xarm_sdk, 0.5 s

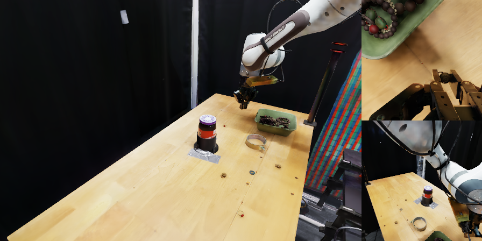R 654 -227 66, 1 0 -100, 56 83 0, 20. Camera 357 658 484, 55 -67 -50, -78 -63 -1
arm.set_servo_cartesian([653.6, -226.9, 66.0, 180.0, 0.4, 145.9])
arm.set_gripper_position(199)

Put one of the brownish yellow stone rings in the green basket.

arm.set_servo_cartesian([561.6, -215.0, 104.0, 180.1, 0.1, 146.1])
arm.set_gripper_position(0)
